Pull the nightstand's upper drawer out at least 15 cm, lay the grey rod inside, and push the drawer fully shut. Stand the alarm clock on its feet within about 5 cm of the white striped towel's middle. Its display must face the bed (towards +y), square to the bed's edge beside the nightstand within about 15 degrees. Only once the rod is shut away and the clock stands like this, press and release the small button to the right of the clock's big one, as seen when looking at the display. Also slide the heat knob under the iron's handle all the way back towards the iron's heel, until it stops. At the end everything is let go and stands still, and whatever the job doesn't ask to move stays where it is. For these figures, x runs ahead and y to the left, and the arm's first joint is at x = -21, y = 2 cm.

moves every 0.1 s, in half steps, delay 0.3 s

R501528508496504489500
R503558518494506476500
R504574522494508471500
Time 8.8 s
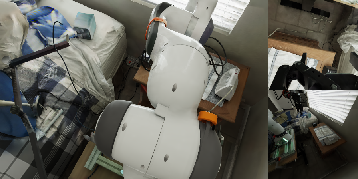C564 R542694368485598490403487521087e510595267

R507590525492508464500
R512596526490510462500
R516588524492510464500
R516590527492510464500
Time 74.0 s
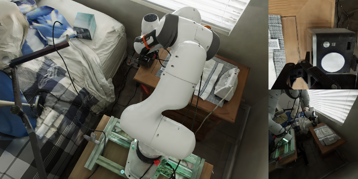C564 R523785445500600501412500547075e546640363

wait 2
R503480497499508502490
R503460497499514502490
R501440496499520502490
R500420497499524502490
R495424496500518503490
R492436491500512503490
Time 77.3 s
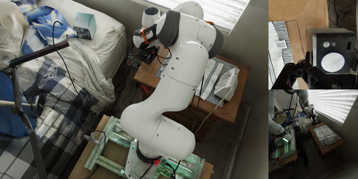C564 R524775444500600500418500557075e546632359

hold
R520492501501518498490
R541486501501534498490
R562480501501548498490
R579476497501556498490
R585470494500560497490
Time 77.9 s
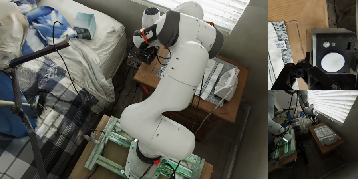C564 R524775445500600500420500560075e546632359

R583468493500562497490
R580466493500562497490
R577466491498562496490
R577468491498562496490
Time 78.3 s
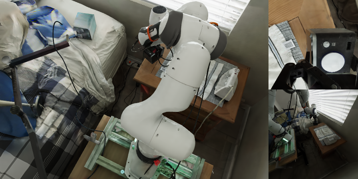C564 R534773446499600500437499578075e548632358

R579468489498562496490
R577470488498562496490
R578470486497562497490
R577472485497562497490
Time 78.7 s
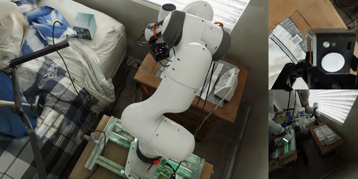C564 R544770446499600501462499593075e549630356

R577472485497562497490e492478488
R575474484497562497490e491480489
R574474482497562497490
R572476481497562495490
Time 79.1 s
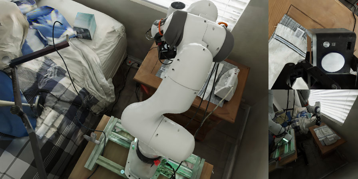C564 R555767446499600501491499600075e551628355

R572476481497562495490
R574478479495562496490
R574480479497562497490
R575482478497562497490
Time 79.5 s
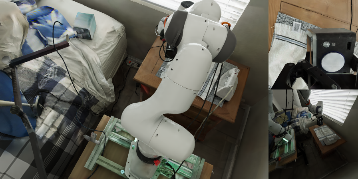C564 R565765445499600501520499598075e551627354

R575484475497562497490
R575486472497562497490
R573486471497562497490
R573488471497562497490
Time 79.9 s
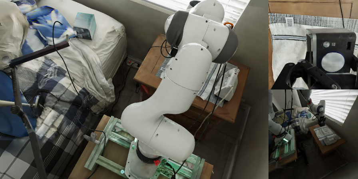C564 R576764444499600501547500588075e552627353

R573490468496562499490
R573492468496562499490
R573494468497564500490
R572496470498564499490
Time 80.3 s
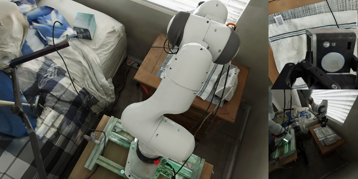C564 R586763441500600501570500571075e553627352

R572500470498564499490
R565504472497562500490
R558508473497562500490
R546514474497562500490e496510510
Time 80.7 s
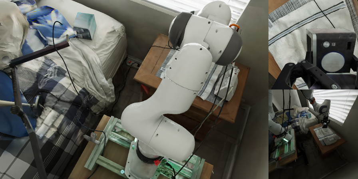C564 R595762438500600501588500548075e554627352

R538518475497564500490e491510513
R524526473497564497490
R511532475497562497490
R494540473498562496490
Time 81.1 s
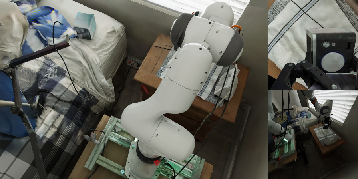C564 R602763435499600500598501521075e555628352

R482546471498562496490
R474550469500564494490e447506531
R471548467500560494490e439506534
R481534473499546492490
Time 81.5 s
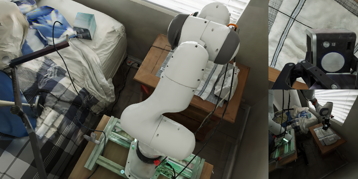C564 R601768432497600499600503492075e553630354

R489530477499536492490
R498526477501528493490
R504526477501524493490e464510519
R511520478501518493490e462512520
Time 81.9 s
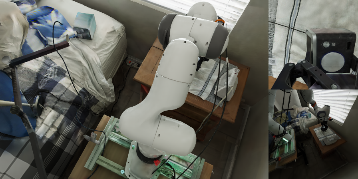C564 R595775430497600499595503468075e546632359

R511520481501512493490
R509518487501506493490
R512520486502504494490e469516518
R516520485502504494490e469518518
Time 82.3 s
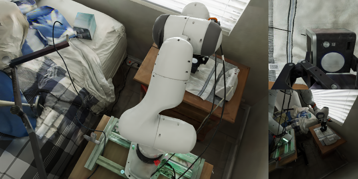C564 R593778428497600499591502459075e542633361

R519520485501502493490
R516516488501502493490
R519510490501502493490
R522504493501502493490e485508508
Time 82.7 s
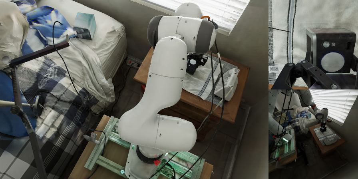C564 R592781428497600499590503457075e539636364

R524500491501502493490e486506507
R522498493
R519498493
R517500493
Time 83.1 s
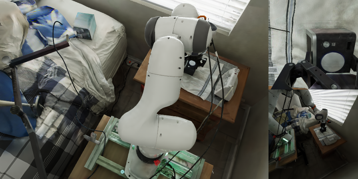C564 R591783427497600499590502457075e537637365

R512500495
R507500495
R503500497
hold
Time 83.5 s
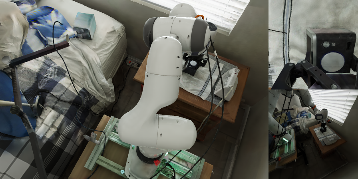C564 R593782427499600499590500457075e535637365

hold
hold
hold
hold
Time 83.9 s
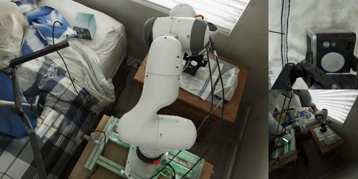C564 R594783427500600499590499456075e535638365

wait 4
R498498499502500501514
R498498499502500501513
R498498499500500503513
R497498500499500502507
R496498502
R494498500
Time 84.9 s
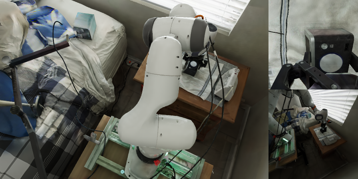C564 R594783426501600499590499456084e535638365

R494498500
R494500500
R494500500
R494500500
R496500499
R497478500
R499454502
R488436489502500501500
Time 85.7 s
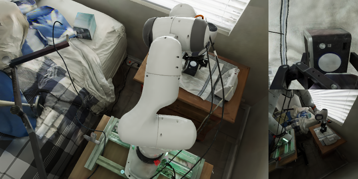C564 R594783426500600499590499456088e535637365

R480426474503500503500e461438471
R466430451e454428465
R452434439505500504500
R458456450
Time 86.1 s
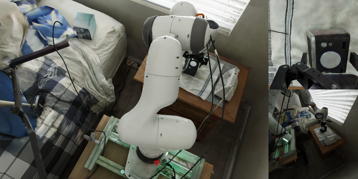C564 R593778427499600500590501456088e534634364

R473474464
R494486479
R508494488
R511498494
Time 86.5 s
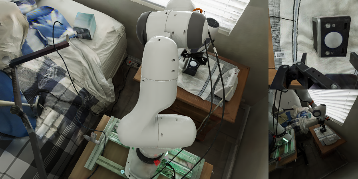C564 R587769422496600501590504457088e530626359

R511500499504500495500
R510500501
R507498501
R504498501
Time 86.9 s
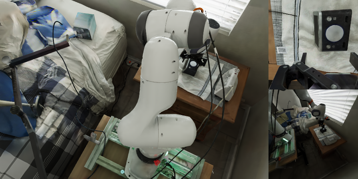C564 R586768419495600501590505456088e529623358

hold
hold
hold
hold
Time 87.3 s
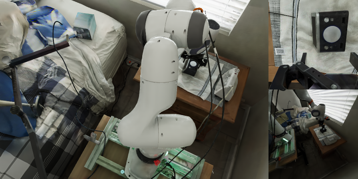C564 R587768419497600503590504457088e529623358

R500510500500500500489
R500520500500500500489
R500530500500500500480
R500538500500500500489
R500538503500500500490e494530522
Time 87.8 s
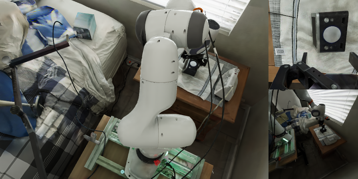C564 R587768419497600503590504457081e529623358

R502532504500500500460e494528522
R505526507498500499460
R508518507498500499460
R508514509498500499460
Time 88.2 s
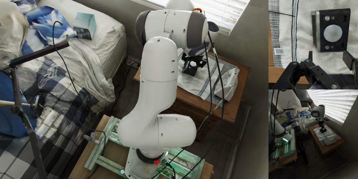C564 R586770419497600503590505456065e529624359

R509514511498498499460
R511512509498498499460
R506512508498500499468
R503508505498500499477
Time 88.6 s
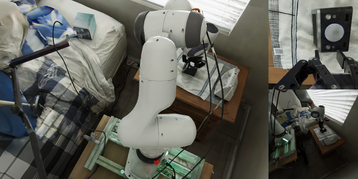C564 R586772418497600503590505456037e528625359

R500504503500500500486
R497500500500500500495
R498496499
R498496499
